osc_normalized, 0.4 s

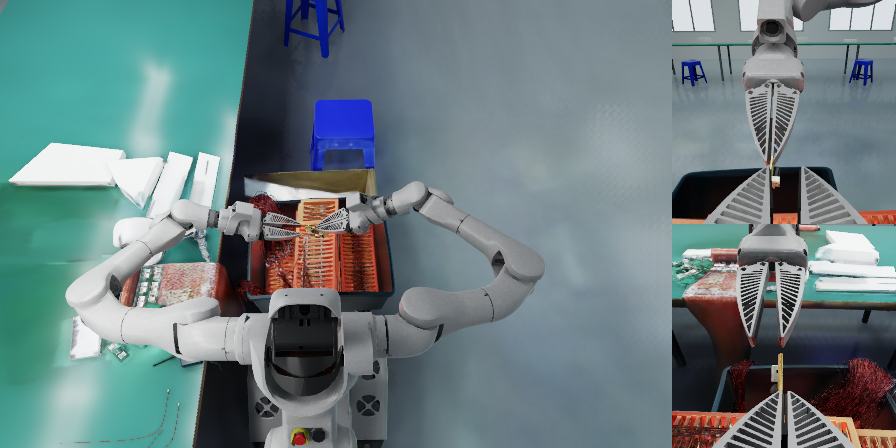R 418 -20 78, 0 84 -55, 100 0 1, 1. L 399 58 100, 0 -95 -30, -100 0 -1, 23. Camera -178 -40 1203, 48 -2 -88, -2 -100 2

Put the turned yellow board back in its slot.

[-0.171, -0.072, 0.191, 0.446, 0.004, 0.005, 1.00, -0.150, -0.104, 0.128, -0.193, -0.007, 0.008, 0.61]
